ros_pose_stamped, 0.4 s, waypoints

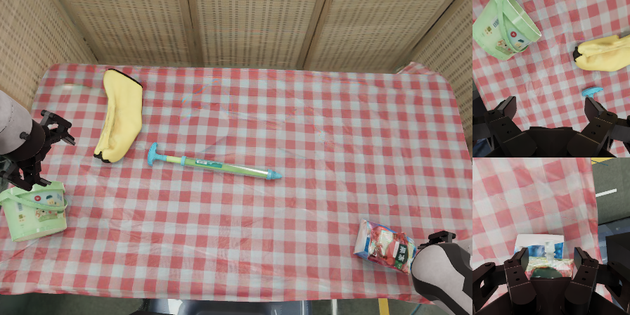R 316 -461 101, 1 0 -100, -98 19 -1, 58. L 422 378 277, 0 0 -100, 97 -25 0, 85. Camera 263 5 864, 33 2 -94, 11 -99 2
right_pose: {position: {x: 0.3156, y: -0.4605, z: 0.1011}, orientation: {x: -0.638, y: 0.770, z: -0.003, w: 0.004}}
right_gripper: {position: 0.0584}
left_pose: {position: {x: 0.4224, y: 0.3781, z: 0.2774}, orientation: {x: -0.792, y: -0.610, z: 0.000, w: 0.001}}
left_gripper: {position: 0.0848}

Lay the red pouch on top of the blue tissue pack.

right_pose: {position: {x: 0.3170, y: -0.4420, z: 0.1735}, orientation: {x: -0.639, y: 0.770, z: -0.001, w: 0.001}}
right_gripper: {position: 0.0848}
left_gripper: {position: 0.0850}
